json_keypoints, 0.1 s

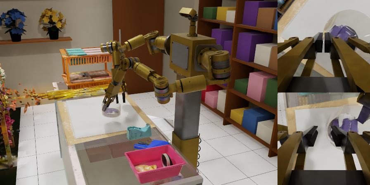R 442 -42 158, 2 34 -94, 100 -7 -1, 34. L 561 -7 136, 26 -39 -88, -83 -56 0, 4. Camera 945 1675 872, -33 -88 -34, -94 35 0
{"right": {"points": [440.0, -82.8, 270.4, 414.8, -40.0, 157.8, 468.9, -43.9, 157.3]}, "left": {"points": [529.1, 39.7, 241.7, 550.9, -13.7, 135.8, 570.5, -0.3, 135.7]}}

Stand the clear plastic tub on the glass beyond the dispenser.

{"right": {"points": [437.0, -116.7, 303.6, 412.7, -73.6, 190.9, 467.2, -77.5, 191.0]}, "left": {"points": [531.0, 44.4, 241.8, 554.4, -8.1, 135.9, 570.8, 3.3, 135.8]}}
